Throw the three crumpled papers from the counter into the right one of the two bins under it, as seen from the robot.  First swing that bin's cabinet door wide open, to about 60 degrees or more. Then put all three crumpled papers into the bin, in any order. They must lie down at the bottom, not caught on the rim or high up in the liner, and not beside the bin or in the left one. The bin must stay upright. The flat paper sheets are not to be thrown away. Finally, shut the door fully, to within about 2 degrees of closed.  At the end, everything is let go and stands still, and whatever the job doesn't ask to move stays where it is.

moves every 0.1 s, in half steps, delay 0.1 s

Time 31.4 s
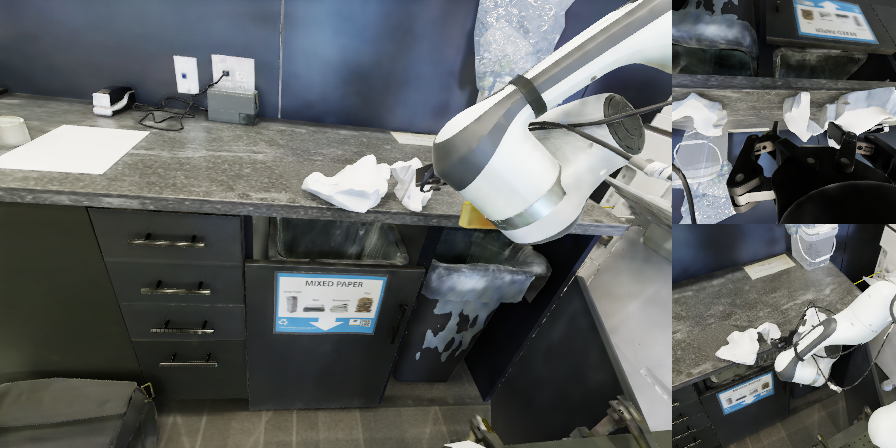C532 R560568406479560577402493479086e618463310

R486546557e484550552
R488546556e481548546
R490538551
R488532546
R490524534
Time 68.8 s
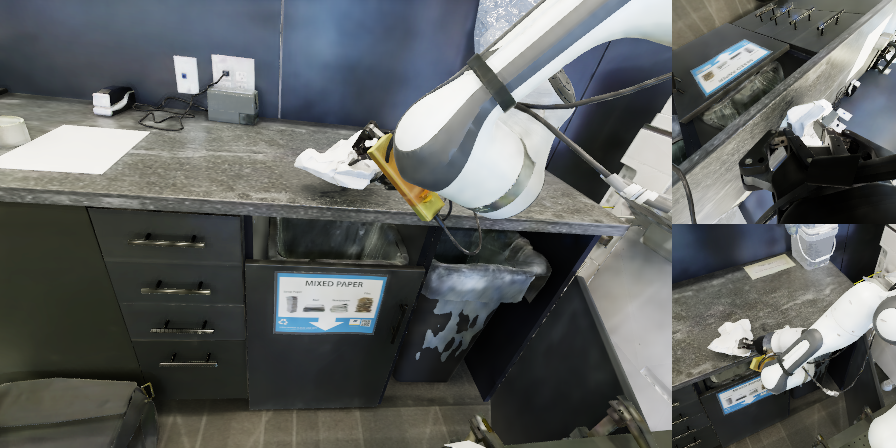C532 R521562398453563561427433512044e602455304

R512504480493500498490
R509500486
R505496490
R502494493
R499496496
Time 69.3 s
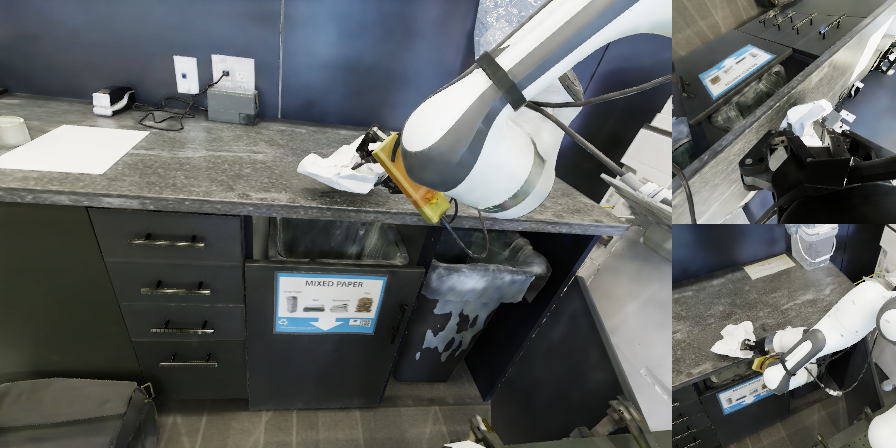C532 R522563395453565560426434514044e602454302

hold
hold
hold
R500502504
R500502504
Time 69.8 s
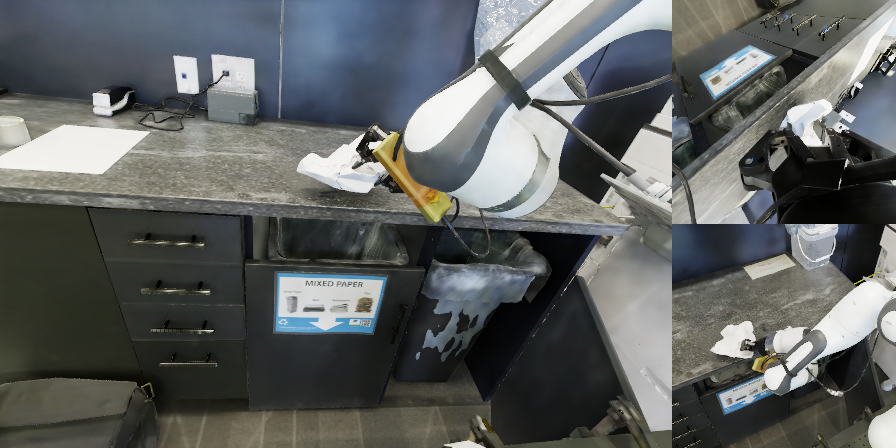C532 R522563395453565560426434514044e602453300

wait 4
R525500488502512499490
R552500473501522497490
R572498463504530494490
R584490452505536491490
R590484445506538489490
R586478445508538488490
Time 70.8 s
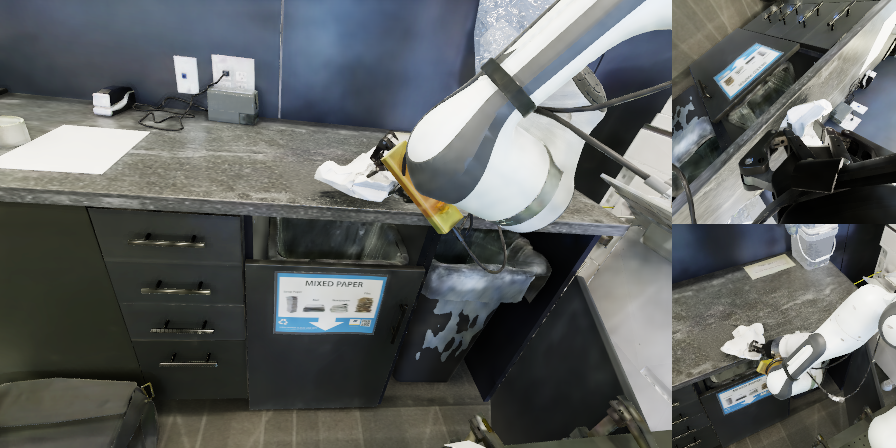C532 R532565390464567564428436527044e599450296

R592474445508538488490
R595474446508538488490
R594476448508536488490
R596478449508536488490
R598482449506536489490
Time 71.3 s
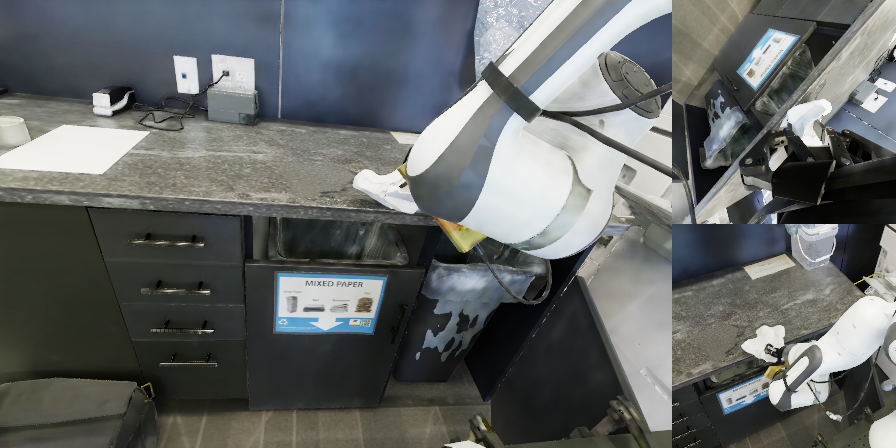C532 R547564381483568571432440542044e592446286

R596484449506536487490
R598490453504534488490
R598494455501532487490
R602500458501532487490
R576496470501522487490
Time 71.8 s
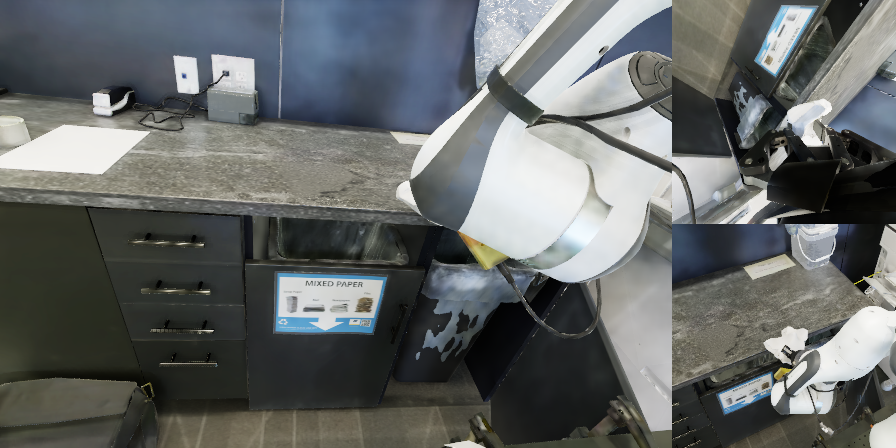C532 R564565373502570571442443558044e589444280

R573504473499520487490
R579514476497520488490
R593520474496522489490
R576516479496516489490
R576526485494516490490
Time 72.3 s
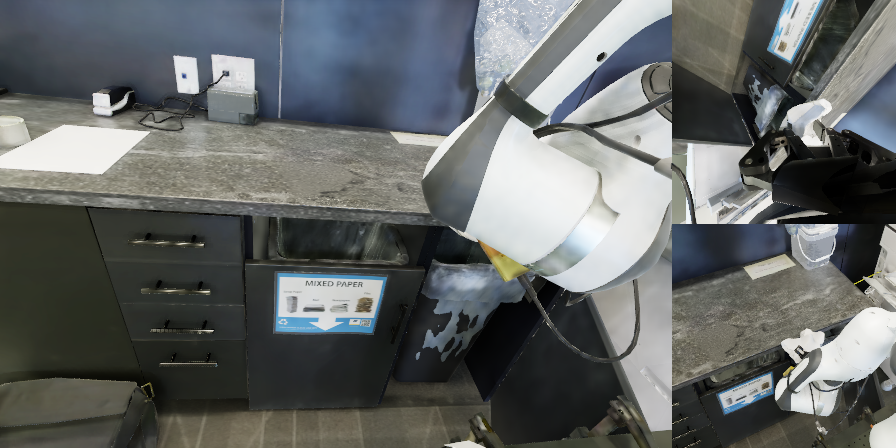C532 R578569369513573567449446567044e590444280

R580536490493516492490
R589548491489518494490
R572540493491514493490
R569548501491510495490
R565554507490508495490
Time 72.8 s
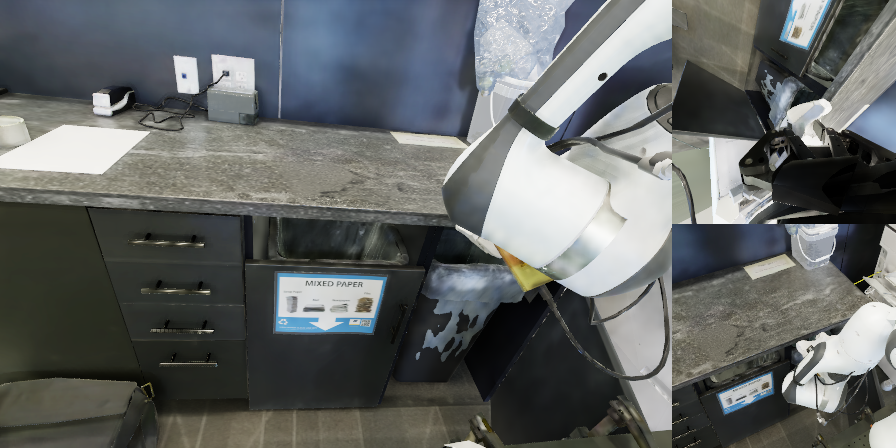C532 R589575367519576562455451575044e593445285

R573564510488508496490e532530571
R557550510492508497490e523526560
R554556517493506498490
R547560522493504498490
R551568527491504499490
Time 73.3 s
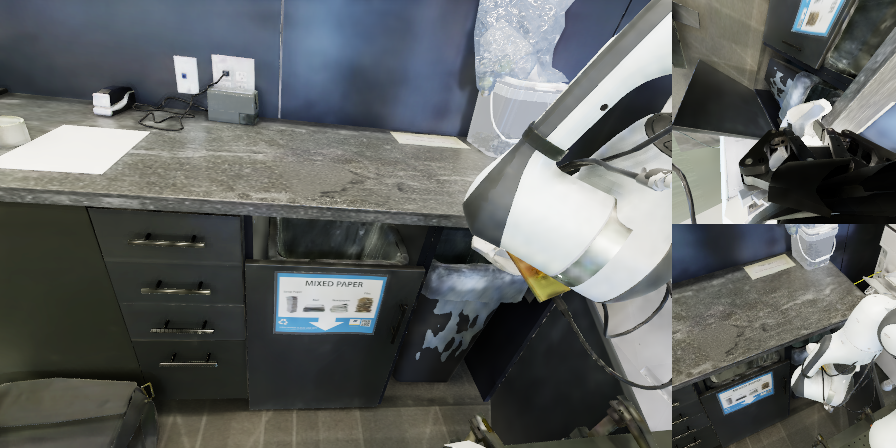C532 R601586369521581555459456580044e599449295

R543554522493504498490
R547558531
R550560540499498496490
R558568548499496496490
R549554537500498494490
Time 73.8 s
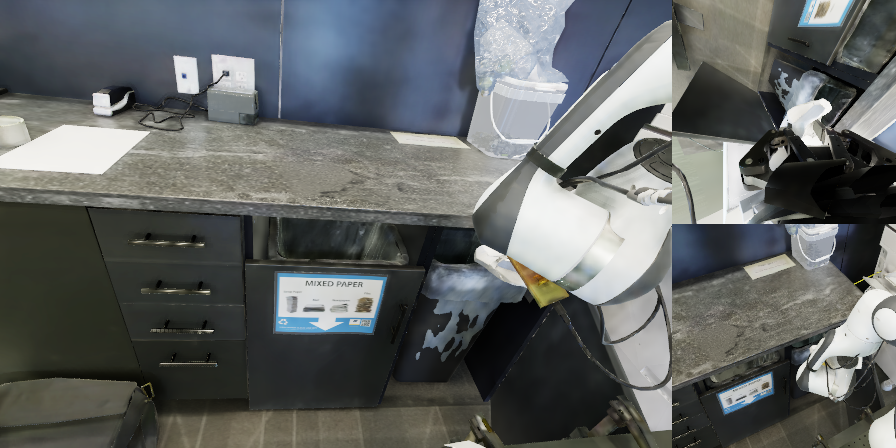C532 R608596375519583552461457581044e606456304

R547556544503496492490
R543556554507490491490
R546562563509488490490
R543552550506492489490e532566559
R542552557510490487490e530572559
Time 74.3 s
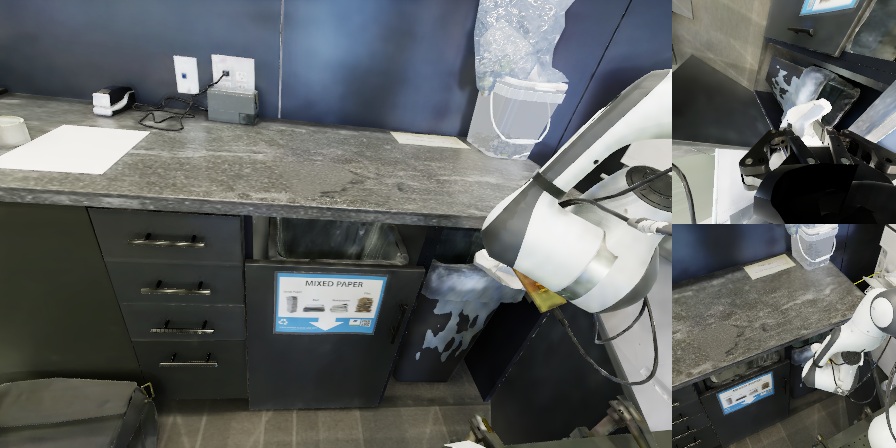C532 R615604383517582555457456579044e615466314

R533550569515484488490
R529552579518482486490
R523544560515488488490
R523544564517486489490
R523542575521482488490
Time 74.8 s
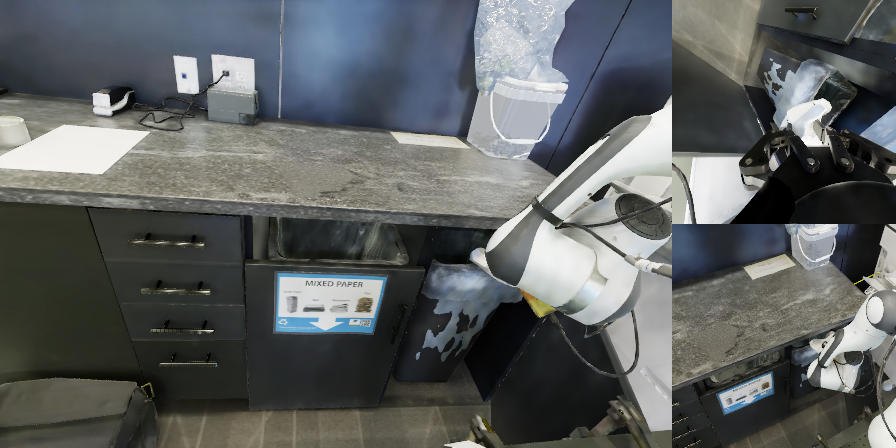C532 R619611394514577562450451572043e620476320

R525544587525478486490e533598547
R526538565519484488490e522582539
R523540568521486488490
R513538577524484491490
R510538591529482491490
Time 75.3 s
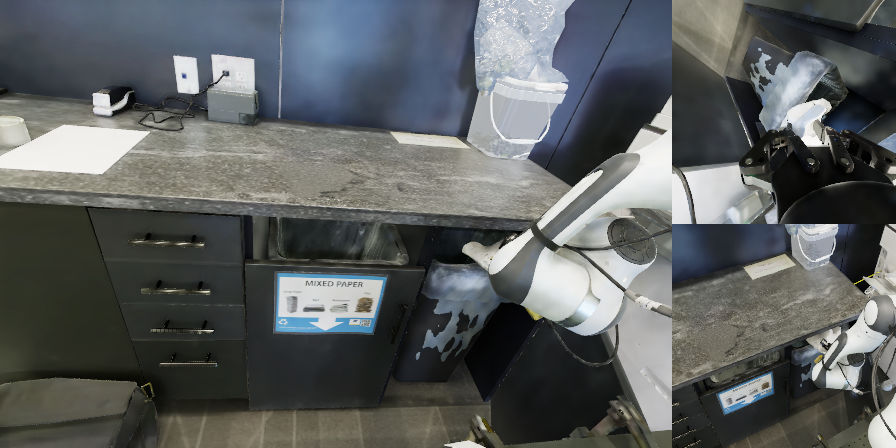C532 R621616408508568573439445558043e626489326

R512532568523486493490
R513534572525488492490
R509532578527488492490
R504532593531486492490
R504528571525490492490
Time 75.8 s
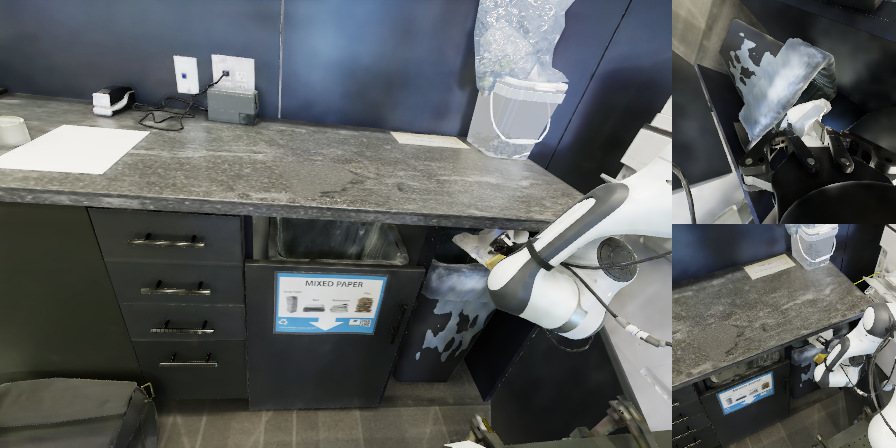C532 R622620421502560580434441546043e629501329

R499528574527494492490
R490522579529494493490
R482518586531494492490
R481516572527496492490
R478514564525498492490
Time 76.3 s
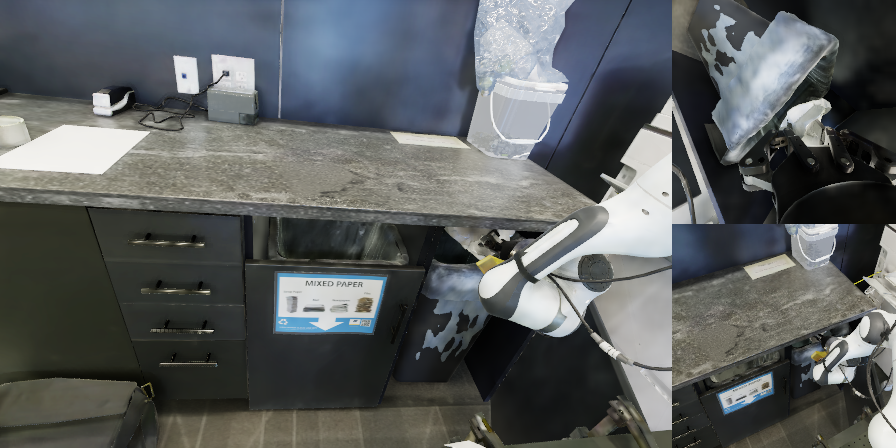C532 R622624435499549587431437535043e630515331

R475510557523500493490e486586508
R474506553521500494490e487578505
R479504545519500493490
R486506536517502493490
R489508528514502492490
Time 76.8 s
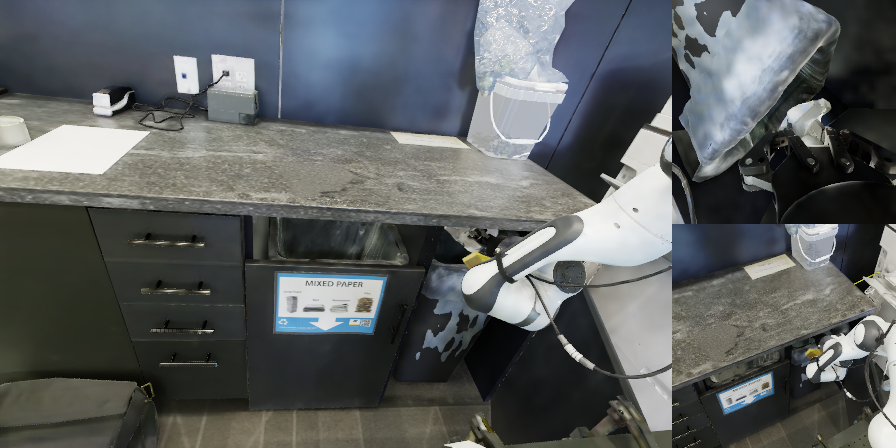C532 R618623443498543590430435529043e628523332

R489508521514502492490
R485508521512500493490
R484508519512500493490
R484508519512500493490
R485508512510500494540
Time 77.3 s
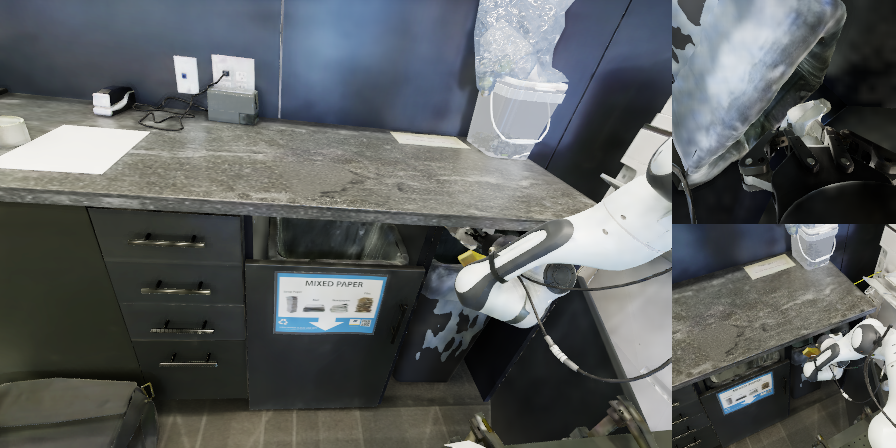C532 R617624447499539592430434527043e627528332

R488508507509500494540
R490508502508500493540
R489508500506500493536
R489508498506500493526
R488508496506500493517
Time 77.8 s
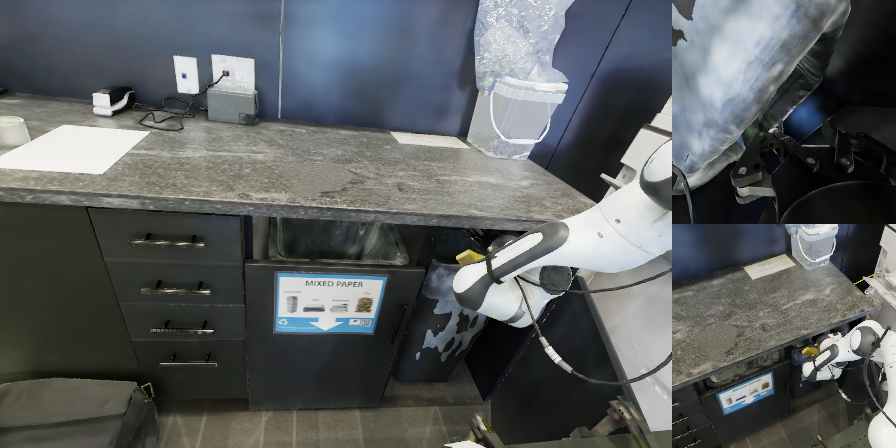C532 R617624449499538593429434526081e626530332

R490506497505502496507
R495504498
hold
R504498500e506506498
R507496502e507502497
